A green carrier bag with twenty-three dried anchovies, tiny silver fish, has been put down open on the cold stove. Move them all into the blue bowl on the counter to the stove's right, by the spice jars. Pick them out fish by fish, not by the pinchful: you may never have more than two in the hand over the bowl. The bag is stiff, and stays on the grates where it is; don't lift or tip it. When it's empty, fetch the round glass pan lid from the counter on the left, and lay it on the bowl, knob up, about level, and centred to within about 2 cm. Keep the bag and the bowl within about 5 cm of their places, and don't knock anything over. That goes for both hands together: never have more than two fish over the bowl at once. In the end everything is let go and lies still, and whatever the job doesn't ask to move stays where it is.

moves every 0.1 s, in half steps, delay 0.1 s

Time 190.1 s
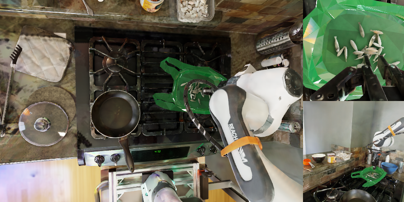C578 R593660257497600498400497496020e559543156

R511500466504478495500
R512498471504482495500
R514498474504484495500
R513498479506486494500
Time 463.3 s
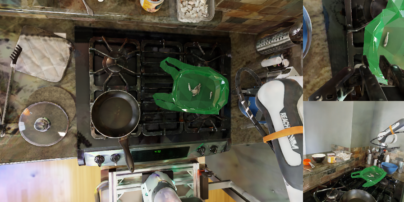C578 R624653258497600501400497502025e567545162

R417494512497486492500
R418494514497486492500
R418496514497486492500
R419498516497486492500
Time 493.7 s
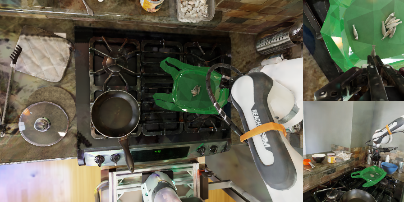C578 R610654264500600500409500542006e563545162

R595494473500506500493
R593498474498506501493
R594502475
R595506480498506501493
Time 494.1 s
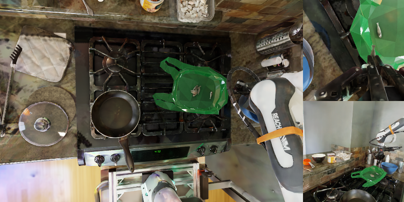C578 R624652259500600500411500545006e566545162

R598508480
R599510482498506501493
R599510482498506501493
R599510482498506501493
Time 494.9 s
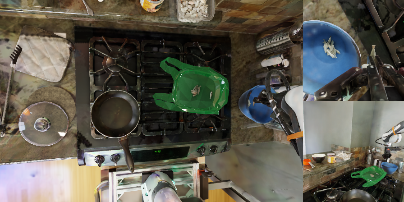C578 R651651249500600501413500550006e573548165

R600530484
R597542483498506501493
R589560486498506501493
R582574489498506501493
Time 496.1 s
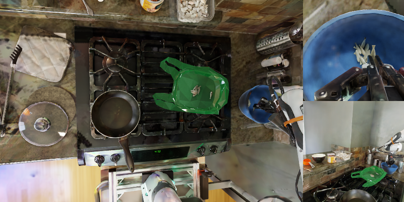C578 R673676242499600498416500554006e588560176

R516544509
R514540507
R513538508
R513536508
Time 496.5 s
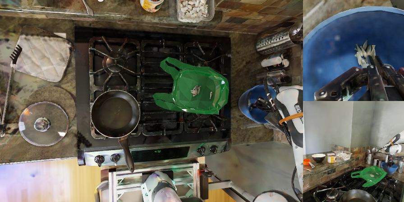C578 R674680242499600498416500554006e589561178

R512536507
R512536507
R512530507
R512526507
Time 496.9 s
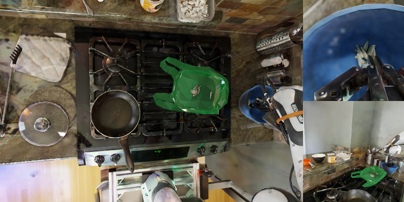C578 R674683243499600498416500554006e590562179

R511520505
R511518505503502498514
R511516505503502498513
R511516505503502498513
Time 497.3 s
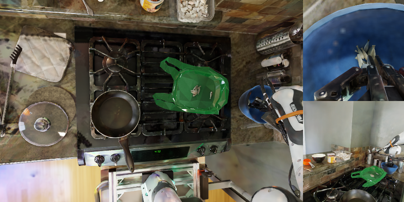C578 R674683243499600498416500554011e590563179

R508516504
R507512503
R504506502
hold
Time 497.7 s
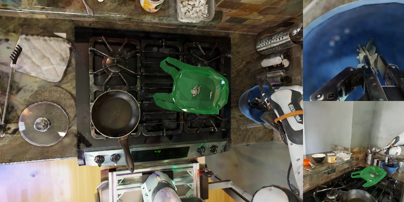C578 R675686243500600500416500555020e591564179

hold
R501496502
R501496502
hold
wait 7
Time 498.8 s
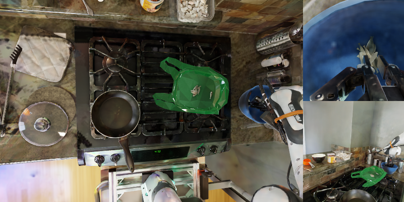C578 R676686243500600500416500555020e592564179

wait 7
R499484498
R499470498
R499430498
R498394497
R487366499
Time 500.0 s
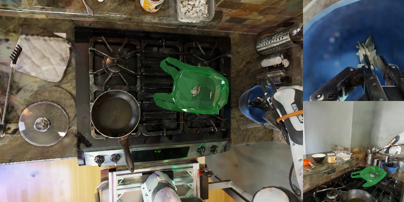C578 R676682244499600500416500555020e591563178

R477354498
R461372502499504498500
R447394504
R432426510499506498500
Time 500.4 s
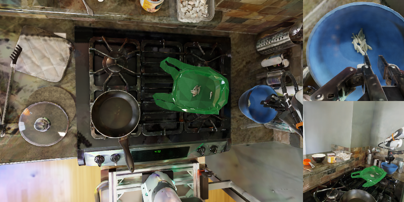C578 R673662246499600500417499556020e586557173

R421448512
R410470512500504500500
R401482511498504501500
R397492511500504500500
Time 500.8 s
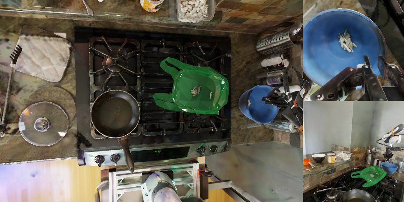C578 R663653250499600500418500558020e580553170

R396496510499506498500
R397500511
R400500512501504497500
R401502513503504498500
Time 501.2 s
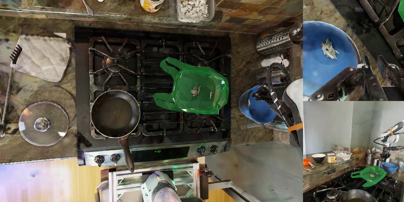C578 R648652254498600498420500560020e575550168

R405502516503506498500
R405504516504506495500
R406504517504506495500
R406504517504504495500
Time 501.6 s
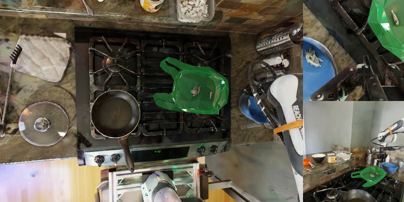C578 R634652258498600498422500563020e570548166

R406502517505504497500
R409504518505504497500
R409504518505504497500
R411510518504504495500
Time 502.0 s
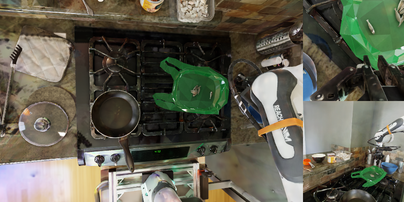C578 R619653263498600497423500564020e566546165

R411514518504504495500
R439512510504504495500
R445516508505504497500
R454518507507504496500
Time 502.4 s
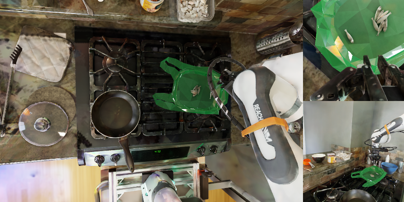C578 R607654267498600497425501566020e564546165

R454518507505502497500
R463516503505502497500
R471516503505500497500
R477516501505500497500
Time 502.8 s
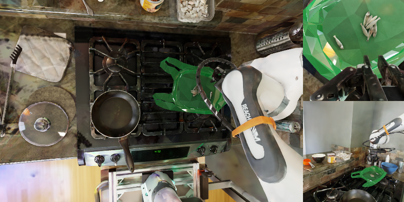C578 R600656268498600497426500567020e563546165

R479518502505500497500
R479518502505500497500
R482518502
R482518502
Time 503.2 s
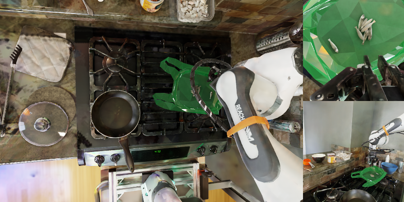C578 R597658269498600498426500568019e562546165

R483518504
R486518504
R491514504
R495512503
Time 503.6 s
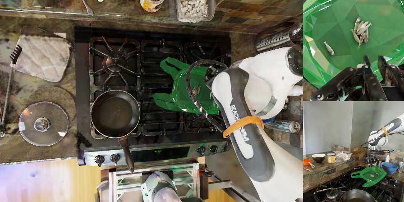C578 R595659269498600498426500568019e562546166

R498512501
R501512502
R501512502
R500510500
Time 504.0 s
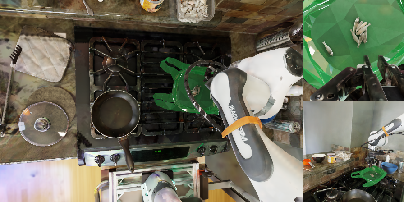C578 R595660270499600498426500568019e562546166

R499506498
hold
hold
hold
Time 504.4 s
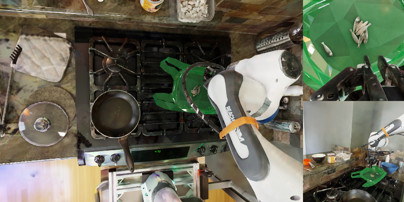C578 R594661270500600499426500567019e561546166

R500496500
R500496500
R500496500
R500496500
R500496500
R500496500
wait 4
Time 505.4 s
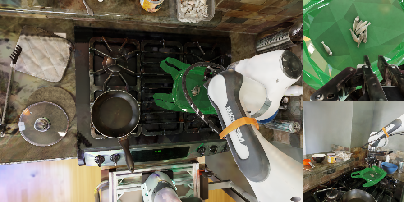C578 R594660270500600500426500567019e562546166

hold
R507510503
R512522507
R517546511
R517572515
R514576514
R511570512
R508562509
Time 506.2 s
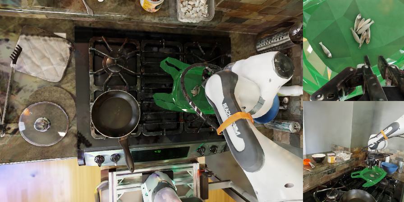C578 R596667271500600499427500568019e563547169

R507556507
R506542506
R506530506
R506518506
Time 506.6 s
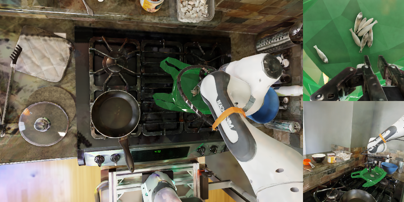C578 R596674271500600499427500568019e564549172

R506512506
R505514504
R505518504
R507520503
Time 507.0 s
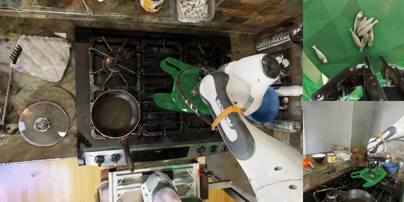C578 R596675271500600499427500568019e564550173

R506520501
R506518501
R506514501
R501512497
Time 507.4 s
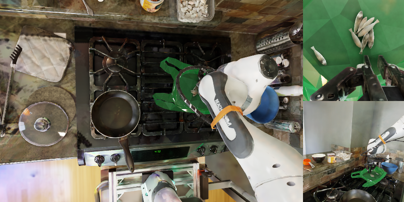C578 R596676271500600499427500568019e564550174

R494510492
R491508487
R486506483
R485504481
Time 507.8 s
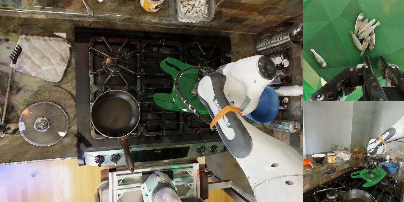C578 R596677270500600499427500568019e564550174

R482500481
R484500480
R483500478
R482502476
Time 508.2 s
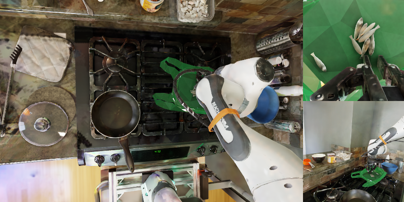C578 R594677269500600499426500567019e564549173

R484502480
R486502483
R488502486
R491504489
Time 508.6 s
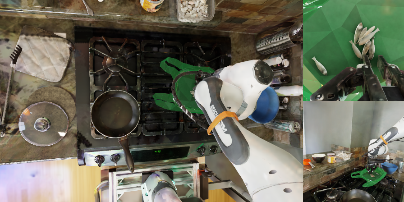C578 R593677268500600500426500567019e563549171

R492504491
R494504494
R497504495
R498504497
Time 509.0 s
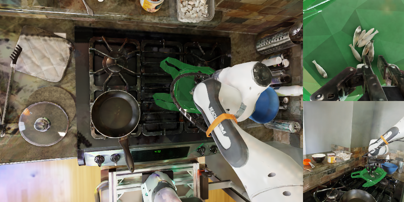C578 R592677267500600500426500567019e563548170

hold
hold
hold
R502502499500500500480
R502502499500500500480
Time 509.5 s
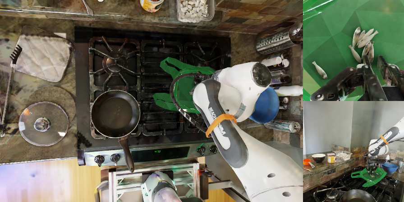C578 R592677266500600500426500567018e563548170

R500502500500500500483
R498504504500500500491
R498504504500500500493
R498502504500500500493
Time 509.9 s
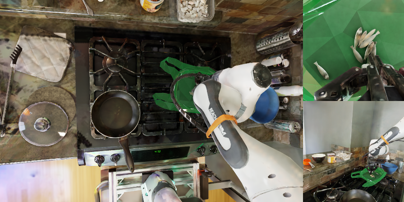C578 R592677266500600500426500568007e563548170

R499502503500500500493
R499502503
R499502503
R499502503
R501502502
R502502503
R502502503
R502502503
R502502503
R502502503
R502502503
R502502503
R502502503
R502500503
R502496503
R508496509
R513496516
R519496521
R525496527
R524498525
R526498524
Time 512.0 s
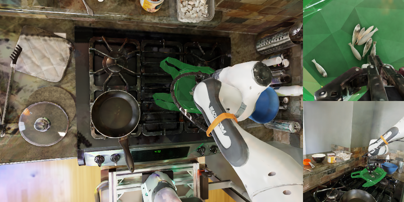C578 R593677268500600500427500568006e563548171

R524498522
R524498522
R523498516
R519498511
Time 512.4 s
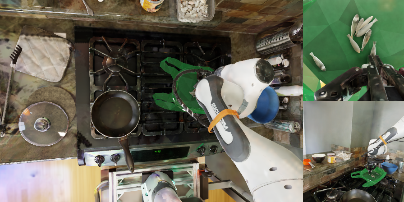C578 R595677270500600501427499568006e564549173

R516498506
R512498504496496501514
R511498502496496501511
R511498502496496501510
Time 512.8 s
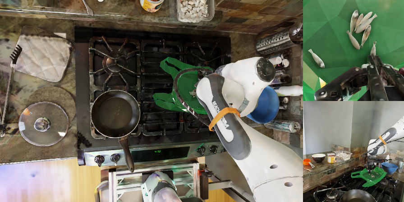C578 R595677271500600501427499569011e564550173

R511494502
R508494502
R508494502
R507494500
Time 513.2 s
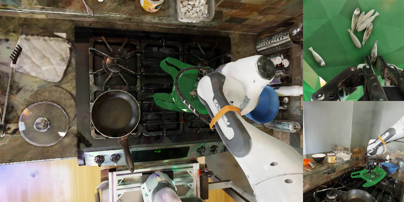C578 R596678272500600500426500568017e565550174

R503494498
R501494497
R497494499
R497494499
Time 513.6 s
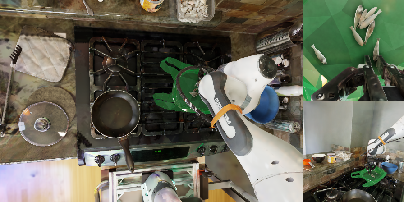C578 R597678272500600499426501567017e565551175

R497496499
R497500499
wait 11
R497500499500500500483
R499500498500502500483
R499500498500502500486
R499500498500502500493
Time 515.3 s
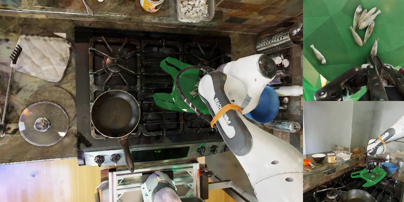C578 R597678272500600499426501567007e565551175

R499500498500502500494
R499500498500502500494
R499500498501502502494
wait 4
R499490498
R499482498
R500458500
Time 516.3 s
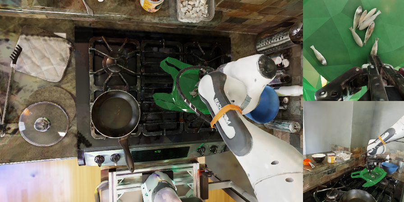C578 R597677271500600499426501567006e565550174

R500436500
R508410494
R517390493
R535386488
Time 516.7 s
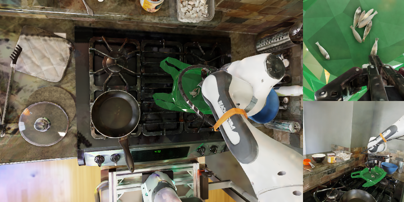C578 R597670271500600500426500568006e564548171

R553392486
R544426490
R528460496
R511484502497494502494
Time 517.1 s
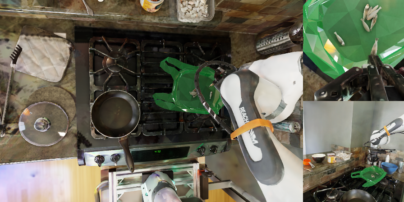C578 R603656269501600501428500569006e562546164

R502496506497494502494
R500498507497494502494
R501496509497494502494
R501496509
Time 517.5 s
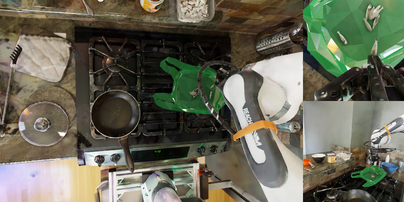C578 R604655268501600500427500569006e562545163

R502498511
R501502509
R500504507
R499504503
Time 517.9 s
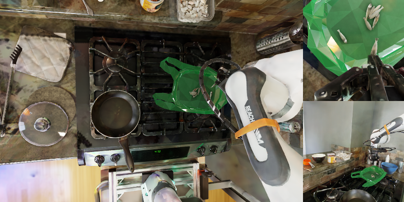C578 R604654269500600499426501567006e563546164

hold
hold
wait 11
R514496493500498500494
R528496488500494500494
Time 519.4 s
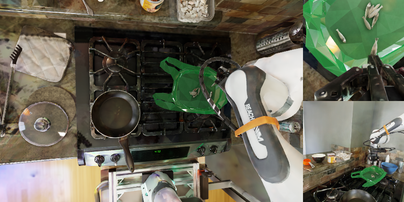C578 R604654269500600499426500567006e563546165

R553494479500492500494
R575494472500490500494
R587492468500490500494
R593492469500490500494
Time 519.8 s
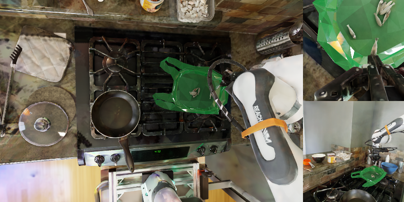C578 R612654266500600499424500564006e564546164

R592494472501490502494
R590496473500490500494
R590500476498490501494
R591504478498490501494
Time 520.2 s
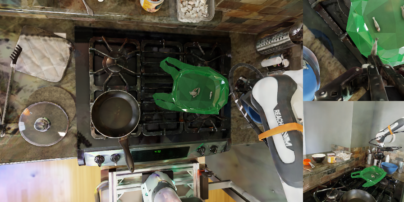C578 R625652260500600500421500561006e567546163

R593508481498488501494
R597510483498488501494
R599512482498488501494
R600510484498490501494
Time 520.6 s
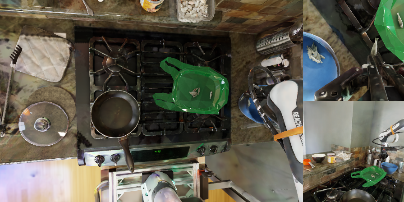C578 R638651255500600500417500556006e570547164

R600510484498490501494
R600510484499490498494
R600510484499490498494
R600512484497488499494
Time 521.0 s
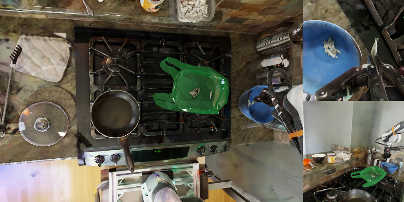C578 R652651250500600500415500552006e575549166

R600520484498488501494
R600528484498488501494
R596544486498490501494
R592558487497490499494
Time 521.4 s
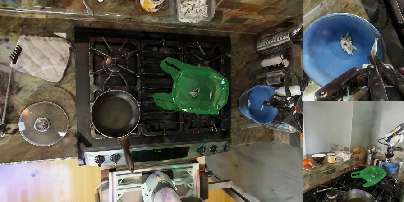C578 R665652245499600501412499548006e580552168

R579574493497492499494
R571586498499494498494
R557598505
R547602509
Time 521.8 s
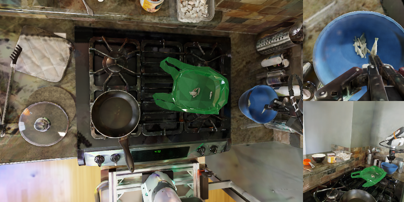C578 R674661242498600499411498545006e586556171

R537580512
R528570513
R522560514
R520556515
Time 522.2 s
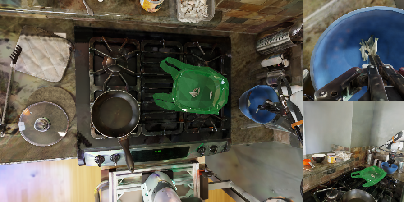C578 R677673241497600499410498544006e590560175

R519554514
R518550512
R515544512
R514540510
